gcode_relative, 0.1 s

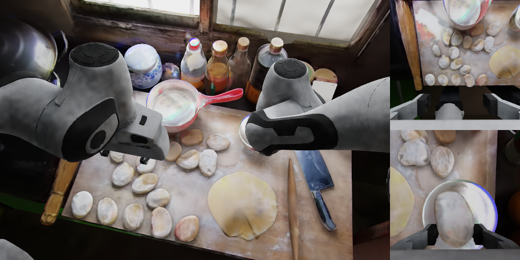R 525 -93 73, -4 -1 -100, 100 2 -4, 48. L 306 228 253, -17 0 -99, 0 -100 0, 76. Camera 85 23 889, 44 9 -89, 20 -98 0

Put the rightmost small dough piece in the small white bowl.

T1 G91 G1 X-1.0 Y-0.4 Z-2.3 A0.0 B0.0 C0.0 S48.2
T2 G91 G1 X0.0 Y0.0 Z0.0 A0.0 B0.0 C0.0 S77.7
